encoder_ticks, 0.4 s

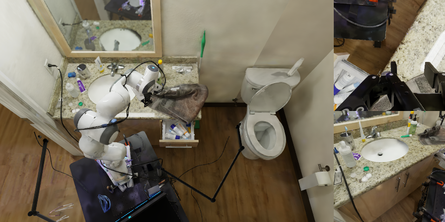R joints -32 -9 -27 -129 3 106 26, 351 240 198, -28 -3 -96, -7 100 -1, 45. Camera 160 -505 1518, 21 41 -89, 89 -45 0
1689,1946,1739,580,2085,3256,2339,45

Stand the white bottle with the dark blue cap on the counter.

1573,2131,1616,654,2216,3247,2296,45
